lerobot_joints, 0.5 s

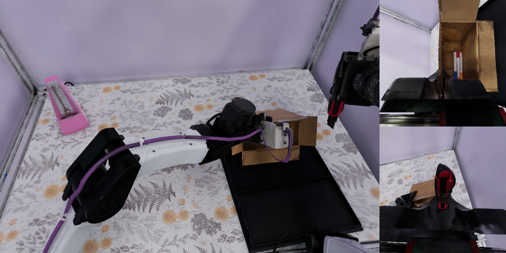R joints -15 61 72 -42 0 -1, 303 -385 313, 84 -21 -50, -24 -97 1, 35. L joints -59 132 101 9 -1 59, 373 -235 144, 50 -78 -37, -60 0 -80, 3. Camera -105 -3 718, 63 -5 -77, -9 -100 -1
{"right_j1.pos": -14.8, "right_j2.pos": 60.8, "right_j3.pos": 72.4, "right_j4.pos": -42.0, "right_j5.pos": -0.3, "right_j6.pos": -1.0, "right_grip.pos": 41, "left_j1.pos": -58.9, "left_j2.pos": 131.8, "left_j3.pos": 100.7, "left_j4.pos": 9.0, "left_j5.pos": -1.0, "left_j6.pos": 58.8, "left_grip.pos": 3}

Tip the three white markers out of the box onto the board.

{"right_j1.pos": -14.8, "right_j2.pos": 60.8, "right_j3.pos": 72.4, "right_j4.pos": -42.0, "right_j5.pos": -0.3, "right_j6.pos": -1.0, "right_grip.pos": 0, "left_j1.pos": -60.5, "left_j2.pos": 130.5, "left_j3.pos": 95.4, "left_j4.pos": 20.2, "left_j5.pos": -7.1, "left_j6.pos": 64.5, "left_grip.pos": 0}
